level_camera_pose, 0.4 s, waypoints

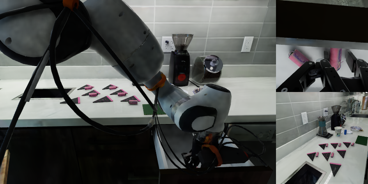R 224 495 405, -2 100 0, -99 -2 -11, 37. Camera 351, 0 38 93, 100 0 0
R556624351498600500401498489037

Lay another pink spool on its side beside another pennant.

R557624352499600500400499490000
